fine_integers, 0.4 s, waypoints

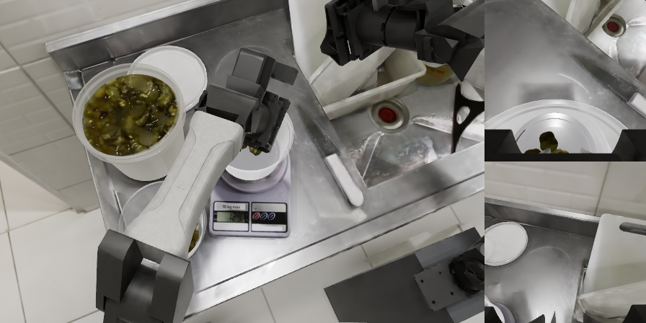R 440 -222 220, 78 21 -59, 25 -97 0, 46. L 373 -53 81, 24 -44 -86, -76 -64 11, 35. Camera 84 99 764, 35 -14 -92, -38 -93 0
43980,-22222,22015,-26810,-3405,-13539,4557,37290,-5326,8070,25168,-11294,5994,3541

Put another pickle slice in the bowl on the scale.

43971,-22224,22033,-26798,-3413,-13560,4533,37306,-2912,18561,23937,-10947,8301,3574
